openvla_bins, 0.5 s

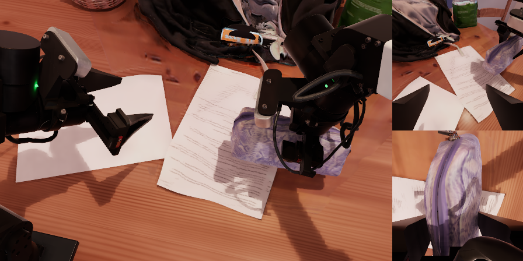R 154 23 590, -15 46 87, -22 85 -49, 51. L -100 -47 541, 70 -14 70, 60 65 -46, 88. Camera 625, 0 -50 -87

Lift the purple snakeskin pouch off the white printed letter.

165 153 110 129 124 122 136 128 128 128 128 128 128 255
